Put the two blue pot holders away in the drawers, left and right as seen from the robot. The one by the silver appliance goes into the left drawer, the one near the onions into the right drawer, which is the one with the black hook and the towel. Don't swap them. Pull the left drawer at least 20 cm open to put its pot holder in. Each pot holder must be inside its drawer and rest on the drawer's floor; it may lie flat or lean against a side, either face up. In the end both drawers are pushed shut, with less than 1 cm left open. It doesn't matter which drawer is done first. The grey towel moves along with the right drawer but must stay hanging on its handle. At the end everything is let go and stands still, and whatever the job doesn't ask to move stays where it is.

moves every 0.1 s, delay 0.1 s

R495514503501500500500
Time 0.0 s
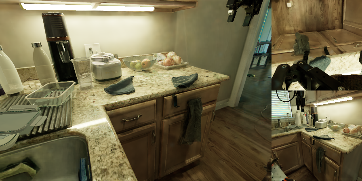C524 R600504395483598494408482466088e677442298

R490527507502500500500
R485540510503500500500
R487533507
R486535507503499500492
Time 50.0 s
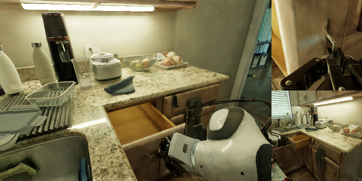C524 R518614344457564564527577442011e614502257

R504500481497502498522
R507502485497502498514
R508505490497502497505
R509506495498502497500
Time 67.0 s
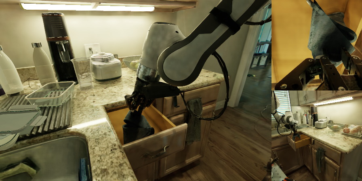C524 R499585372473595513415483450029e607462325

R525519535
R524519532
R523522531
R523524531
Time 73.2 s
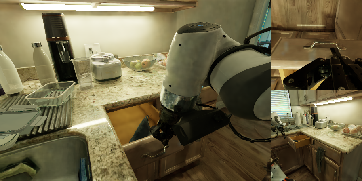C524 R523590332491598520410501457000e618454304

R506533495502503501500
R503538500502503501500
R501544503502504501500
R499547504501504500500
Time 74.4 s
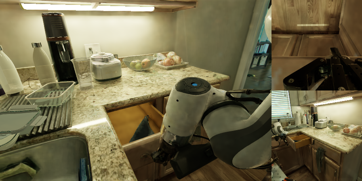C524 R521617340490597522409500460000e602469304

R478500538502500501500
R476500545503500501500
R476500544503500501500
R474499549504500501500
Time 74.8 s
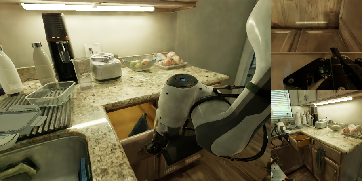C524 R517617349489597523409500459000e599472309

R473499551504500500500
R475499547504500500500
R475499549504500500500
R474499550504500500500
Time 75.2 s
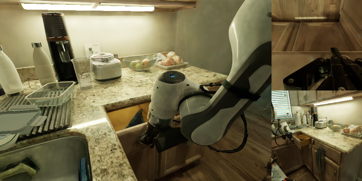C524 R513617359488596525409499460000e597475313

R476499545504500499500
R475499547504500499500
R475499549504500499500
R476499546504500500500
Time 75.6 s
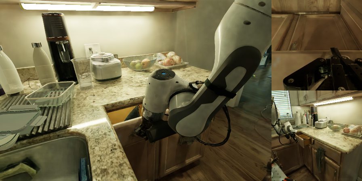C524 R507617372487595528408499460000e594480318

R475499549504500500500
R475499548504500500500
R477499546504500499500
R481499535503500499500
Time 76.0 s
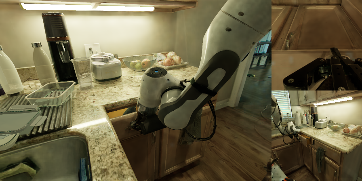C524 R502617384485594530408498460000e591484323

R483499531503500499500
R485499526503499498500
R486499524502499498500
R487498522
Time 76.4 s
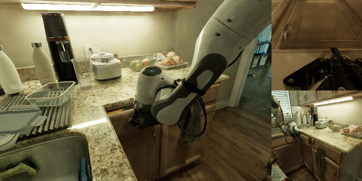C524 R499617390485594531408499460000e590487326

R488498521
R489497520503500499500
R490497520503500499500
R490497519503500499500
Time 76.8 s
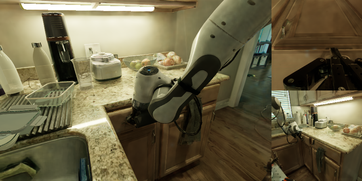C524 R497618393485594532408498460000e589490328

R490496519503500498500
R491496517502500498500
R493496515502500498500
R494496513
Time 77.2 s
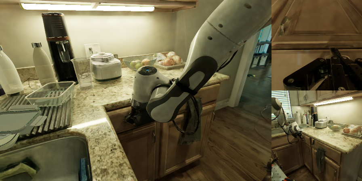C524 R496618395485593532408499460000e589491329

R494496511
R495496509
R495496509
R495496508
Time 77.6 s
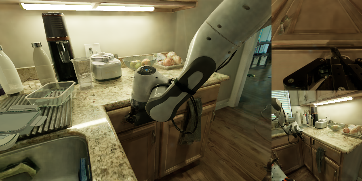C524 R496618396486594532408500460000e589492330

R496496507
R496496505
R498496503
R498496503
